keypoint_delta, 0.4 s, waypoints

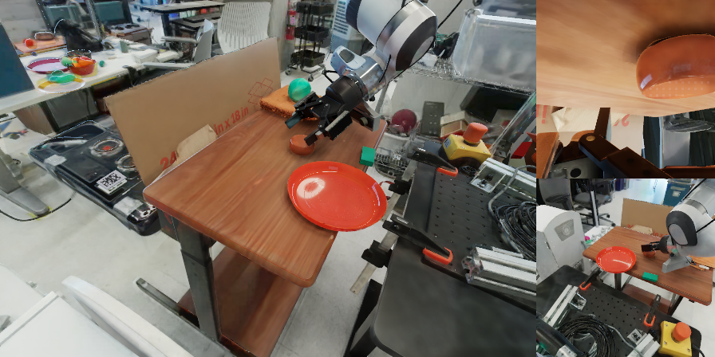R 82 304 523, -74 57 -36, 40 -7 -91, 85. Camera 347, 4 64 76, 100 -6 0

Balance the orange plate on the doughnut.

R520452493563539439477505552
